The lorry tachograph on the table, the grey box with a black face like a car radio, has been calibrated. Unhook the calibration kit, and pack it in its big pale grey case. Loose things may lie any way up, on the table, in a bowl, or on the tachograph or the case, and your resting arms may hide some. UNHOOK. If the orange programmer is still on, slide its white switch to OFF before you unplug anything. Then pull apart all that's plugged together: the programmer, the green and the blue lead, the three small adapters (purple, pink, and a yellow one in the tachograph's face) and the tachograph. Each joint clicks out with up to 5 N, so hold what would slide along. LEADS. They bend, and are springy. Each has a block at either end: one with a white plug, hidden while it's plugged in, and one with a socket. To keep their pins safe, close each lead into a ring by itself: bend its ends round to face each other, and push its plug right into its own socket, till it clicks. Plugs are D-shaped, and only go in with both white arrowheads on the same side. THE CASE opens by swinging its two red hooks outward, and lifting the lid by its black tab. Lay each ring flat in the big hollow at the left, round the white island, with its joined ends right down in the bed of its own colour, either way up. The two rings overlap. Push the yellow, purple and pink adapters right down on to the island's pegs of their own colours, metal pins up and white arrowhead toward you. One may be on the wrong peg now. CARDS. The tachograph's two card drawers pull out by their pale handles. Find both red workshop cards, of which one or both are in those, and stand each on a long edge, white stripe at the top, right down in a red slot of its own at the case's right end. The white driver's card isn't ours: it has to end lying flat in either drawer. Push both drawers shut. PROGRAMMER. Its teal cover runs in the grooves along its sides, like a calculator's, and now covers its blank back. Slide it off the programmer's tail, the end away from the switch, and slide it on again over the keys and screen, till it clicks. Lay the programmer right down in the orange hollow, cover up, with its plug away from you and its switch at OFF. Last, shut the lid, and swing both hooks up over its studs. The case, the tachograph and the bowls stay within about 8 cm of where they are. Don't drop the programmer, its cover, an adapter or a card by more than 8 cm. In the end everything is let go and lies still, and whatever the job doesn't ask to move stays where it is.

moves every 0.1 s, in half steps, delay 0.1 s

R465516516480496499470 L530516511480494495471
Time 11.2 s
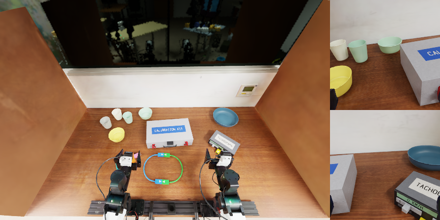C548 R572677333506509599600502493095 L450674331502509600600509497094

R432532535458490498470 L557532521458490490471
R414534544446492496486 L565536527445480487486
R422508550452500498500 L548504534453462486500
R423496557458504500500 L548490540459456482500
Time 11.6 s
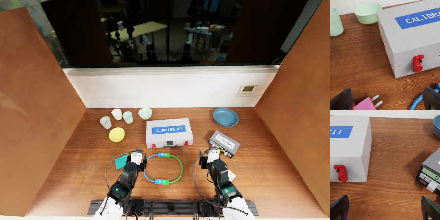C548 R559689336496539592600496506066 L463686333507540592599509489066

R419498558456504502500 L554496543459458480500
R431508555466504504500 L550502546469462477500
R441510555478504507500 L550508550479468475500
R464516546492506510500 L532516546493478480500
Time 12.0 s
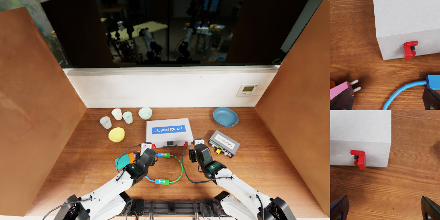C548 R547696343498566576599493509066 L471693338493566575600507503066

R474522541500504510500 L522522541501486484500
R483504529506502510500 L515506531505494488500
R489496518504502508500 L505500516502496494500
R491488512504502506500 L501492512502496496500
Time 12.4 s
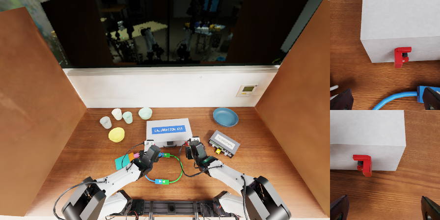C548 R543701348498568573599494509066 L475697342493568573600502508066

R492488510504502506500 L499492512504496496500
R492486510504502506500 L501492512504496496500
R493484512506502506500 L499492512502496496500
R494486510504502506500 L500494508
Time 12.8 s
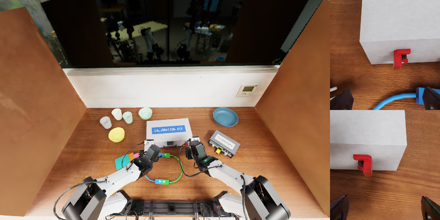C548 R543702348497568573599494509066 L475697343493568573600501508066

R494488508 L502492508
R496490508 L504490508
R496490506 L504490506
R498496504 L504490506
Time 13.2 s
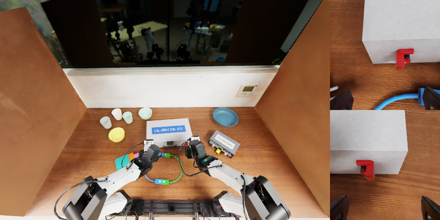C548 R543700349496567574600497508066 L474697343493568573600501509066

L504492504
L502494502
hold
hold
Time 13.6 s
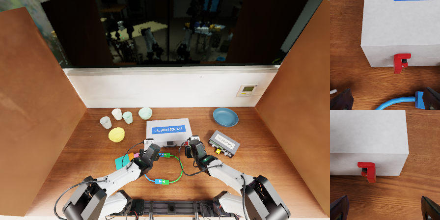C548 R542700349496567574600497508066 L475696344493567574600500510066

hold
R500510510 L497512512
R497520522502500500500 L497524524502498500500
R497528530 L497534530
R503530530 L495542526
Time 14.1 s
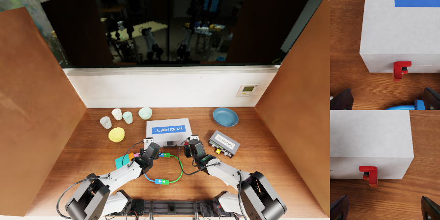C548 R541702352496567574600498508066 L475697347493566575599497512066

R503528530 L493540524498504506500
R503526530 L493540520498506506500
R503516520 L494530508496506506500
R506508508 L494524496494506508500
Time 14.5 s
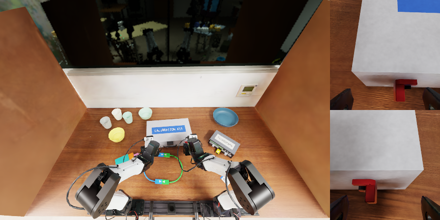C548 R541707356496567574600498507066 L474701353493565575599496513066

R504500504 L496516492496506506500
R504498504 L496514492496504506500
R510496504 L490514492496504506500
R518498505 L484514491498504506500
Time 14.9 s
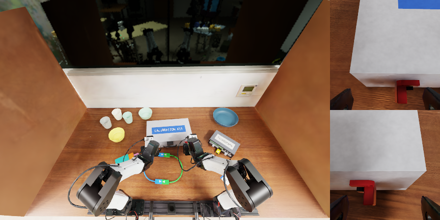C548 R541707357496567574600498507066 L474702353493566575599497512066

R522498505 L478514491498504506500
R520498501 L477516487496504506500
R520502499 L475520481496504506500
R520502497 L469520481496502506500
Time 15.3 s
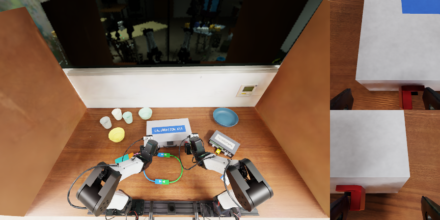C548 R544707358496567574600498507066 L473702354494565575599496511066

R520504495 L467520480496500508500
R526506493 L467522480496500508500
R530510493 L467524480496500508500
R536512494502504494500 L465526480496500508500
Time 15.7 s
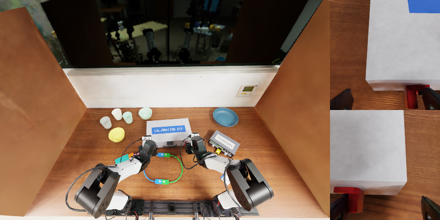C548 R544707359493567574600500510066 L471702354496565576599495510066

R531512489500504494500 L469526481496498510500
R529512489500506492500 L473526481494498510500
R525510489500506492500 L473524481494496510500
R525510489500506492500 L475524481494496510500
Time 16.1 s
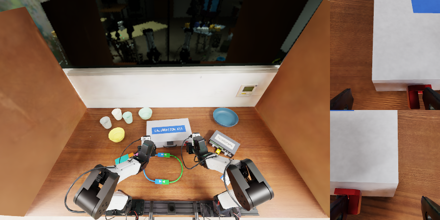C548 R545707359492566575599500511066 L470702354497565576599495509066

R525510489500506494500 L475524481494496510500
R525510489498506494500 L475524481494496510500
R521510489498506494500 L475524481494496510500
R512506491498504494500 L475524481494496510500
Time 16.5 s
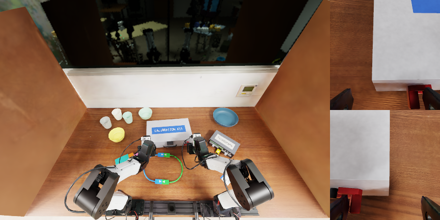C548 R547708359494566575600499509066 L470702354497565576599495509066

R508502492 L475524481494496510500
R502500496 L475524481494496510500
L475524481494496510500
L475524481494496510500
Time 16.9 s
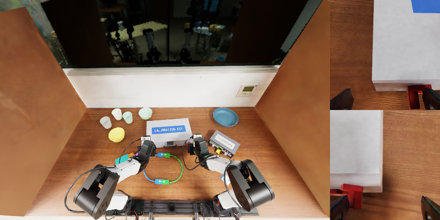C548 R549708358497566575600497507066 L470702354497565576599495509066

L475524481494496510500
R494496494 L493508486498498506500
R490492490 L510490490500500500500
R491486488 L509472468
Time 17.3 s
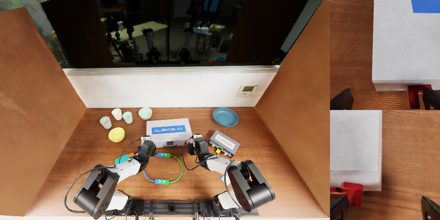C548 R549708357498567574600496507066 L470703353496565576599495509066

R491482486 L510448454
R488486489 L512440466510498496500
R484486489 L513444471508494500500
R485490487 L511456470502494504500
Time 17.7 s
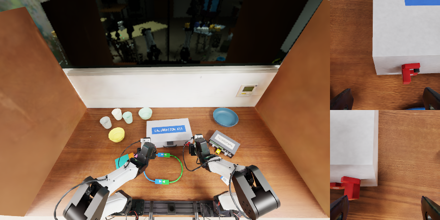C548 R551706355499567575600495506066 L471698346497567574600497508066

R485490487 L515450477504494504500
R484490491 L513448489510492500500
R484492491 L508470500510492498500
R484494491 L502490508508494498500
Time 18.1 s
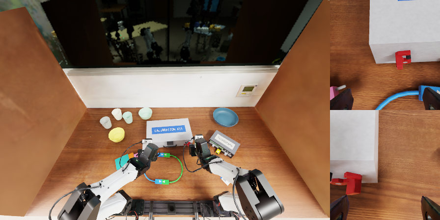C548 R551704354499566575600494506066 L473694342494569572600500508066

R486494491 L500502510506496500500
R486494493 L500510508
R484494493 L498516506
R484494493 L496520504
